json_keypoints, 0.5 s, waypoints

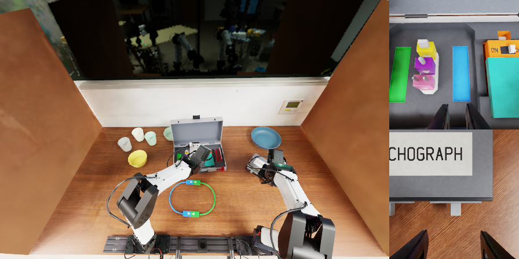R 281 -356 117, 31 -29 -90, -67 -74 1, 40. L 388 41 132, 69 5 -72, 8 -100 1, 15. Camera -75 20 878, 68 2 -74, 1 -100 -2
{"right": {"points": [243.8, -320.8, 225.1, 301.2, -334.0, 116.3, 261.2, -378.4, 117.0]}, "left": {"points": [304.5, 35.0, 218.4, 389.0, 23.7, 132.2, 386.2, 58.4, 132.0]}}

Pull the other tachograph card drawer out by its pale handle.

{"right": {"points": [239.4, -322.2, 195.5, 293.2, -330.4, 84.4, 253.2, -375.4, 84.7]}, "left": {"points": [304.5, 35.2, 218.5, 388.9, 24.0, 132.1, 386.2, 58.1, 131.9]}}
